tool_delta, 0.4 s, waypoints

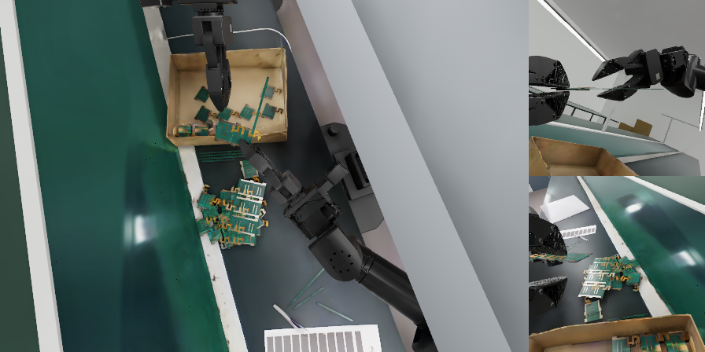R -91 503 261, 3 69 -72, 12 72 69, 27. L -47 538 183, -69 -21 69, 13 91 40, 3. Camera 766, 0 98 20, 100 0 0

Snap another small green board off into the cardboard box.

R500499509514500500495 L500500500500500500497
